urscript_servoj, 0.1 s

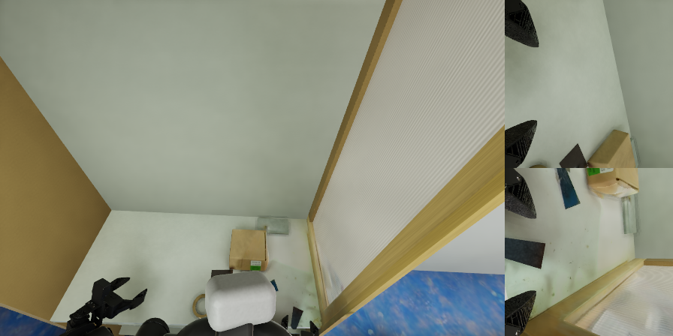R joints 75 -11 6 -140 -8 -2 -19, 194 -250 50, 84 -14 -53, -17 -99 0, 92. L joints 34 8 60 -141 1 44 -77, 264 437 159, 74 -33 -59, -41 -91 0, 92. Camera -51 -26 1205, 70 1 -71, 4 -100 3
servoj([1.3171, -0.1940, 0.0963, -2.4511, -0.1431, -0.0272, -0.3321]) # right
rq_move(0) # right
servoj([0.5873, 0.1356, 1.0475, -2.4563, 0.0158, 0.7699, -1.3498]) # left
rq_move(0) # left

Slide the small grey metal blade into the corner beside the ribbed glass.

servoj([1.3011, -0.1957, 0.0952, -2.4490, -0.1488, -0.0054, -0.3328]) # right
rq_move(82) # right
